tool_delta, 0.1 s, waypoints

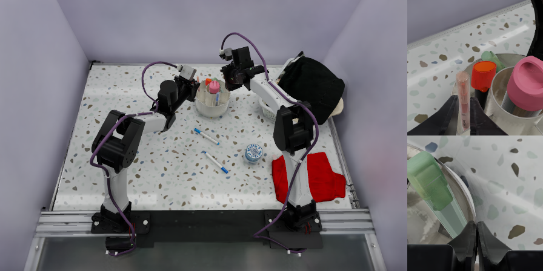R 124 850 700, -32 74 60, 88 0 47, 3. L -8 791 661, 54 6 84, 84 -4 -54, 9. Camera 945, 2 88 47, 100 -3 0

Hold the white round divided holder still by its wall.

R500500500500501500497 L496499500500500501491
